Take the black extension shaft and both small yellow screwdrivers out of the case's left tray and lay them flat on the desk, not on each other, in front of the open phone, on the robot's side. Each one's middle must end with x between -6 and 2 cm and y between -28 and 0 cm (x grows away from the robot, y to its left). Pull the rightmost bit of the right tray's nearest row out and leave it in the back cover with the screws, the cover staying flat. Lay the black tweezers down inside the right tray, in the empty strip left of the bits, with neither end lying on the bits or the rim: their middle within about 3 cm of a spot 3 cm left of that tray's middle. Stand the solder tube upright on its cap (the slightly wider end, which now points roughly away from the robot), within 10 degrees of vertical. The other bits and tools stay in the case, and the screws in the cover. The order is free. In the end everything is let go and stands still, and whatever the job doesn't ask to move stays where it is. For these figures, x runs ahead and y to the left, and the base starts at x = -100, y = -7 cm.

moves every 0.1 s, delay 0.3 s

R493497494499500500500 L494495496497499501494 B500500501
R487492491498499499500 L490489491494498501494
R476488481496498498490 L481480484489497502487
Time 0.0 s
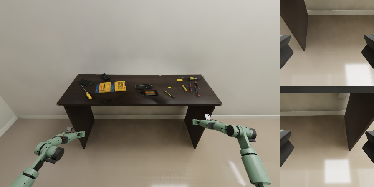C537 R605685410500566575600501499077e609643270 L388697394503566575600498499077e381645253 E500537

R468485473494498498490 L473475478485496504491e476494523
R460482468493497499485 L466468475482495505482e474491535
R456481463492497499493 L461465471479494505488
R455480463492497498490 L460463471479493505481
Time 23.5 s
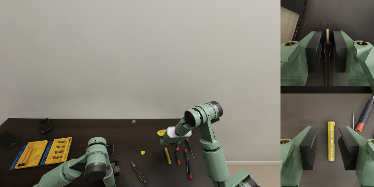C536 R540656351496594533600501509025e577634286 L468679312499600501551501414014e410636286 E500537

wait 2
L498493501
L497485501
L481480506500497501500
L466477511501495502500e482494518
L454480515502491503500e472494519
L447483519502488503500
L443490519502485504500
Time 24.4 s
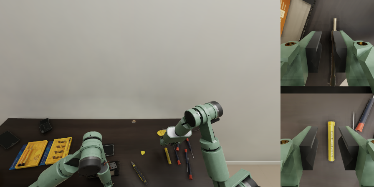C536 R540656351496594533600501509025e577634286 L463673313498600500553501415014e409635289 E500537

L442496518502482505500
L441499518502480506500
L442500518503480506500
L442500518503481506500
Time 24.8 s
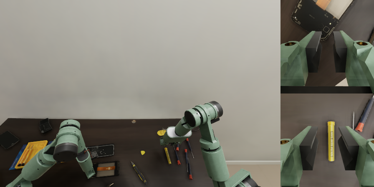C536 R540656351496594533600501509025e577634286 L440666321493600503568507427014e396634293 E500537

L442500518503480506500
L442500518503480506500
L441500517502480506500e465491500
L441499518502480506500e466489501
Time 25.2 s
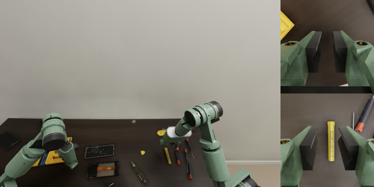C536 R540656351496594533600501509025e577634286 L415666329483599504586516452014e383633292 E500537

L441499518503480506500
L442500518503480505500
L442500518503481505500
L442502518502484505500
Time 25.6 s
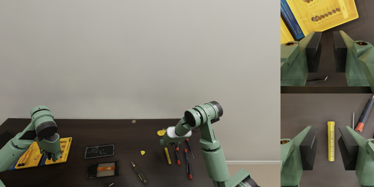C536 R540656351496594533600501509025e577634286 L390666337474596500595526481014e369629292 E500537

L443505518501487504500
L451507516501491503500
L459509513501495502500
L475511506
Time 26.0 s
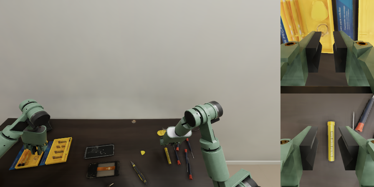C536 R540656351496594533600501509025e577634286 L365667345467594496594533507014e358625291 E500537

L489513501
L496508500
L499502499
hold
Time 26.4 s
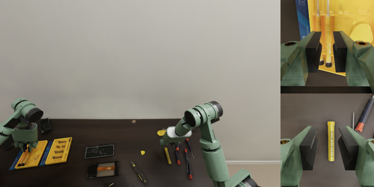C536 R540656351496594533600501509025e577634286 L350671349465594495592535515014e350621289 E500537

hold
L499503495
L499506489
L499509487500499499500
L498511487
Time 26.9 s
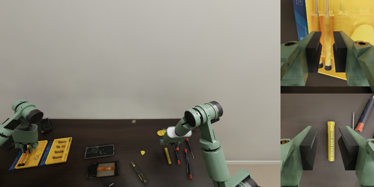C536 R540656351496594533600501509025e577634285 L349673349465594494593535515014e350622288 E500537

L498509492
L498506497
L498505499
L498505499
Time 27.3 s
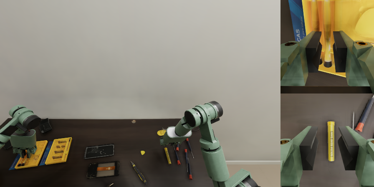C536 R540656351496594533600501509025e577634286 L349676344466594494593534515014e349623283 E500537

L499503500500500500486
L500501500500500500486
L500500500500500500492
L500500500500500500492
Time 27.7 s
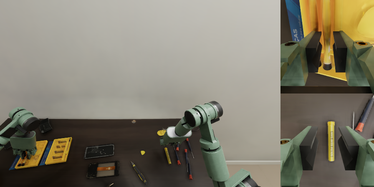C536 R540656351496594533600501509025e577634286 L348678344466594495593534515011e348623281 E500537

L500500499500500500492
L500496500
L500493500
L500488500
L500484500
L500486500
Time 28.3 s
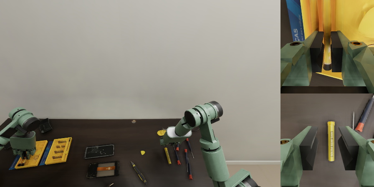C536 R540656351496594533600501509025e577634286 L348678343466594494593534515008e348623282 E500537

L500489501
L500494501
hold
hold
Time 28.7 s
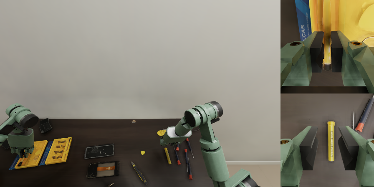C536 R540656351496594533600501509025e577634286 L348672343466594494593534515008e348622283 E500537

hold
L507498496500501500492
L514496493500503499492
L526492488499506498492
L537489483498508498492
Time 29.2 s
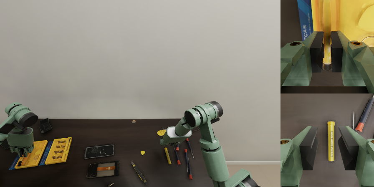C536 R540656351496594533600501509025e577634286 L348671343466594494593534515008e349623284 E500537

L547490480498514496492
L553493477498520494492
L554497475497523493492
L554499475496526493492
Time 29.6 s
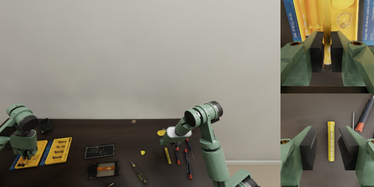C536 R540656351496594533600501509025e577634286 L361667337468595496595532504008e353625284 E500537

L555500475496527493492
L555501475496527492492
L555500475496527492492
L555500475497527492492
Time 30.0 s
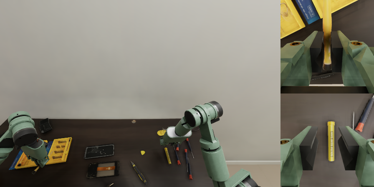C536 R540656351496594533600501509025e577634286 L385666327478598502592521468008e363630282 E500537

L559504472496522492492
L560505471496522492492e570508466
L555512474497518494492e537503469
L551518476498512496492
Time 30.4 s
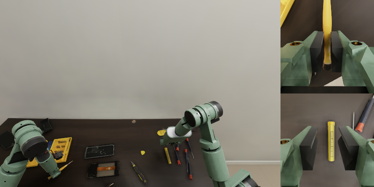C536 R540656351496594533600501509025e577634286 L408666317490599503572509431008e389640273 E500537

L540520480498509498492
L532519484499505498492
L518516490e485500494
L506513496e477501503
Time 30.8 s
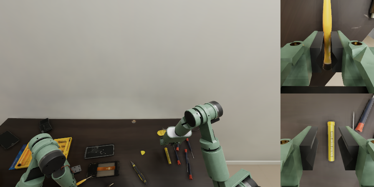C536 R540656351496594533600501509025e577634286 L431672307499600501552501415008e406642260 E500537

L500507499500501501514
L499502500500500501506
hold
hold
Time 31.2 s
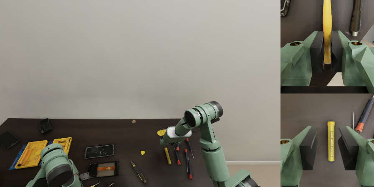C536 R540656351496594533600501509025e577634286 L438678304500600500550500413008e403642256 E500537

hold
hold
hold
hold
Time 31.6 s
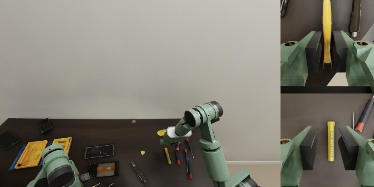C536 R540656351496594533600501509025e577634286 L438678303500600500550500413014e403642257 E500537

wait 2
L499492501
L498485501
L484480511499497500500
L470478520498494501500e488497537
L460481527497489502500e481495543
L452484532497486503500
L450489533496482504500
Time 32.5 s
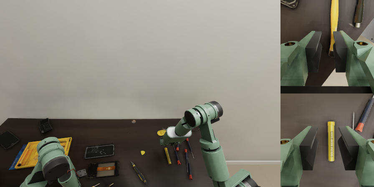C536 R540656351496594533600501509025e577634286 L433672306499600498553499415014e403642263 E500537

L450495532494479505500
L450498532493477505500
L450498533494476505500e470486534
L449498533494476506500e466483534
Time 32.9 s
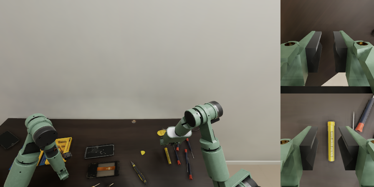C536 R540656351496594533600501509025e577634286 L412667319495599491572497431014e396639280 E500537

L448498533493477506500
L450498532494477505500
L450498532494476505500
L449500533493477505500
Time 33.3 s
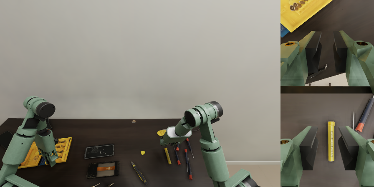C536 R540656351496594533600501509025e577634286 L390666332492597478592499461014e385633294 E500537

L449500534494479505500
L451504534496483504500
L452507534497486503500
L459510529498491502500e478467524
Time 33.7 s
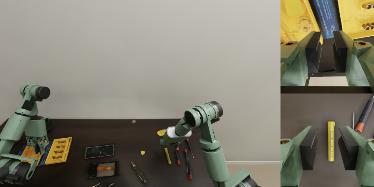C536 R540656351496594533600501509025e577634285 L369667346495594465600504495014e374623307 E500537

L467511525499495501500
L481512511
L494512500
L499508498
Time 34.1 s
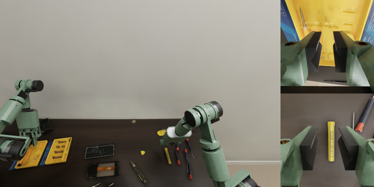C536 R540656351496594533600501509025e577634285 L350671359498592460599508514014e365611318 E500537

L499502499
hold
hold
L499504498
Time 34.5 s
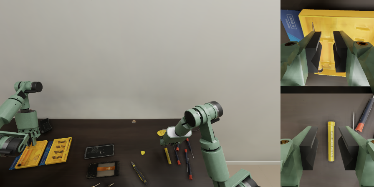C536 R540656351496594533600501509025e577634285 L346674360498592460598509516014e363608320 E500537

L498507497
L498507498
L498507499
L499506500
L500505500
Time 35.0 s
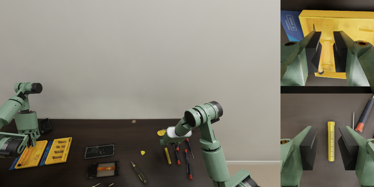C536 R540656351496594533600501509025e577634285 L345676360498592460598509515014e363608319 E500537

L500502500
hold
hold
hold
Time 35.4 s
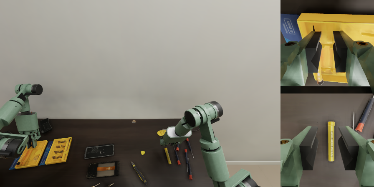C536 R540656351496594533600501509025e577634285 L345678360498592460598509515014e363609319 E500537

L500501500500500501512
L500501500500500501512
L500500500500500500509
hold
hold
